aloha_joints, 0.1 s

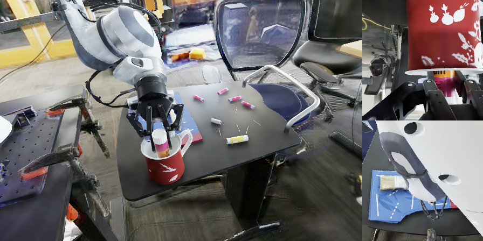R joints 59 52 -41 -137 -34 141 152, 381 -116 100, -11 -87 -48, 99 -12 1, 30. Camera 355 -441 414, 18 77 -61, 95 -30 -9
[1.030, 0.907, -0.723, -2.387, -0.597, 2.469, 2.653, 0.35]

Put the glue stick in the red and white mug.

[1.032, 0.916, -0.727, -2.390, -0.594, 2.482, 2.642, 0.00]
